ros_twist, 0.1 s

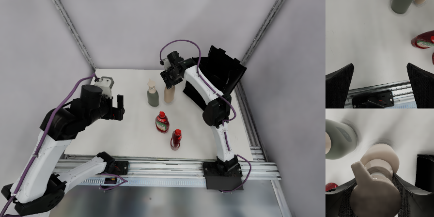R 463 -25 171, 42 33 -84, 61 -79 -1, 48. L 199 235 323, 76 -13 -63, -18 -98 -1, 86. Camera -119 11 855, 51 1 -86, 2 -100 0

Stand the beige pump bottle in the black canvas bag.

right_twist: {linear: {x: -0.029, y: -0.028, z: -0.056}, angular: {x: -0.12, y: 0.20, z: -0.01}}
right_gripper: {position: 0.005}
left_twist: {linear: {x: 0.000, y: 0.000, z: 0.000}, angular: {x: 0.00, y: 0.00, z: 0.00}}
left_gripper: {position: 0.086}
